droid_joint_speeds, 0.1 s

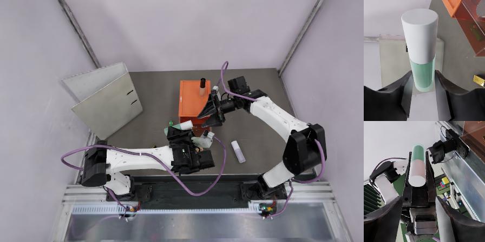R joints 22 89 71 -36 -68 53, 233 -30 267, -16 94 -30, -24 -33 -91, 48. L joints -82 87 67 -59 -75 -5, 201 87 240, 96 10 -26, -22 -30 -93, 30. Camera -155 30 924, 51 3 -86, -1 -100 -4

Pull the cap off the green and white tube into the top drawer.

[0.00, 0.02, 0.00, -0.02, -0.02, -0.03, 0.42, 0.00, 0.00, 0.00, 0.00, 0.00, 0.00, 1.00]
